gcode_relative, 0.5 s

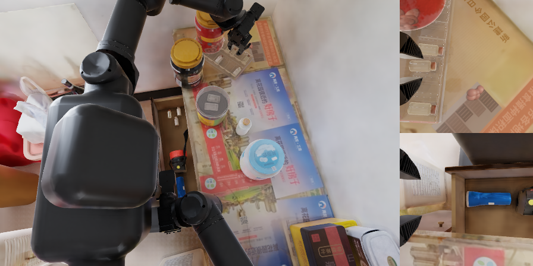R 130 -123 87, 1 -10 -99, 99 10 0, 49. L 416 578 53, 2 26 -97, 78 -61 -15, 26. Camera 208 -77 943, 2 29 -96, 100 -7 0

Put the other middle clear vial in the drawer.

T1 G91 G1 X0.0 Y0.0 Z0.0 A0.0 B0.0 C0.0 S49.8
T2 G91 G1 X-0.8 Y4.5 Z-16.8 A0.3 B0.0 C-0.1 S8.1
